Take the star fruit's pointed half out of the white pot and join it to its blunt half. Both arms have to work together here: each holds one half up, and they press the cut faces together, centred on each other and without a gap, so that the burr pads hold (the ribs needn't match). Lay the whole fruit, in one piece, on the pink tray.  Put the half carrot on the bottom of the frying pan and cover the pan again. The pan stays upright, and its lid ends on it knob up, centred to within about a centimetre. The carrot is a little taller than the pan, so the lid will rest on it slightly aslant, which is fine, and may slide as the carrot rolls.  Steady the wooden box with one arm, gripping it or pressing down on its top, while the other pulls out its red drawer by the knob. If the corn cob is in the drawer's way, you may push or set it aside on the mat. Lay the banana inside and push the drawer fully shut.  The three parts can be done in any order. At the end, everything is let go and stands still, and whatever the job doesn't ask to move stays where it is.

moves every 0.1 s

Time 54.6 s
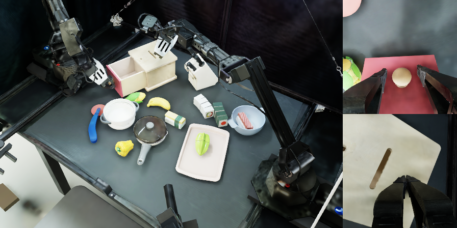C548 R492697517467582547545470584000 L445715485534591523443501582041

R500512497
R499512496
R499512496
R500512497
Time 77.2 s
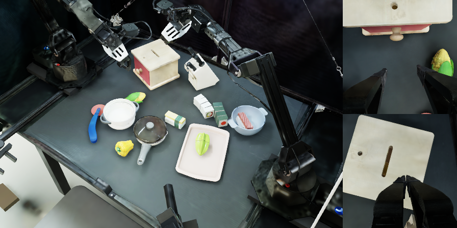C548 R497687515456583536563499578000 L461699494536591521557496418039

R483529511495505506500 L506514507501500494500
R488524508497503504500 L508525512501500490500
R492518506 L512533516500499486500
R495511504 L508527514501500490500
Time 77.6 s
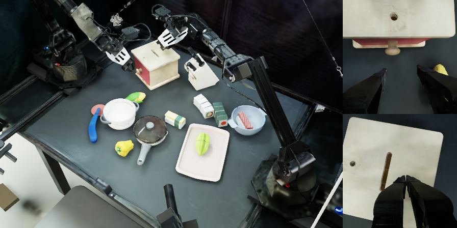C548 R494696518455582534565505575000 L466706496550585519557485420039

R496509501 L508523513501502493500
R498509499 L509523515502501493500
R499513496 L510522517502500496500
R500516493 L510519517503502499500
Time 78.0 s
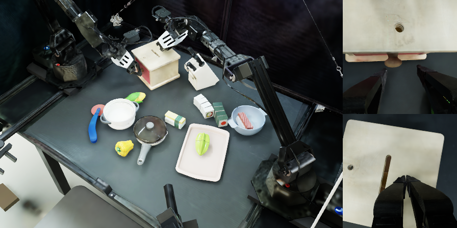C548 R494697518453580537566505575000 L471711498558579519556478420040

R500500500500500500500 L500500500500500500500
R500500500500500500500 L500500500500500500500
L494497497
L494498500
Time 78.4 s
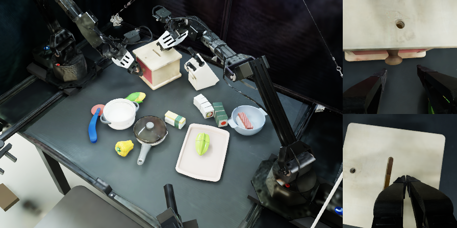C548 R494697519453580537566504575000 L471710498558579518556476421040

L496499500
L497500502
L497501503
L497501502
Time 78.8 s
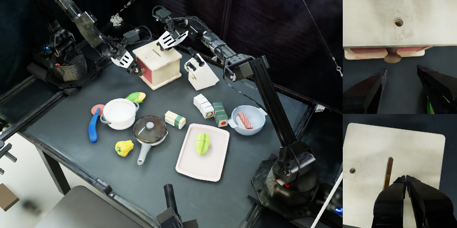C548 R494697519453580537566504575000 L471710497558579518556476421040

L497501503
L498502502
L498502501
L498502502
R500505498 L493498498
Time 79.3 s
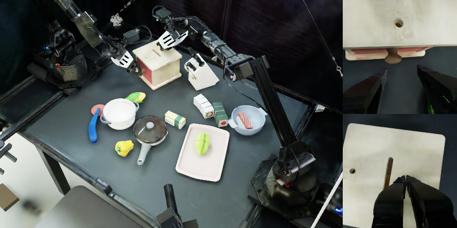C548 R494697519453580537566504575000 L471710498558579519556477421040

R502511497 L488493494
R503515496 L486487492
R503517496 L486484492
R502516496 L488482494
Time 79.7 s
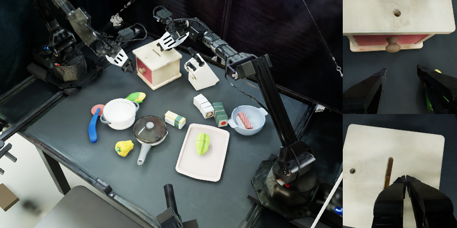C548 R494697519451578540566504575000 L466705496558579519556478420040

R502516496497499498500 L491480493
R503516497497500498500 L496484494
R500516495497499498500 L497486494
R499517494497499498500 L498486494
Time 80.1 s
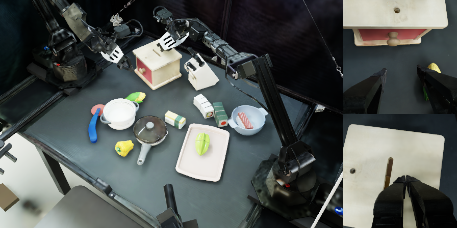C548 R494697519451578540566504575000 L463701494557580519556479420040

R499517494497500498500 L499486494
R496516493497500498500 L501491495
R494516491497499497500 L502494496
R494517492497499497500 L503496497
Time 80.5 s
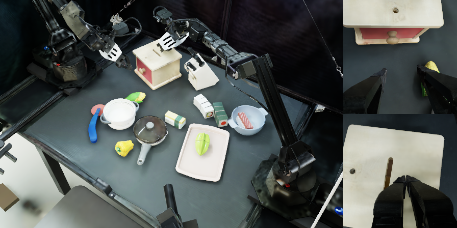C548 R494697519452578540567503574000 L462699494557580519556479420040

R492515491497499498500 L503496497
R491518489496499498500 L504496497
R490517489496499498500 L504496497
R488517488496498498500 L502498498
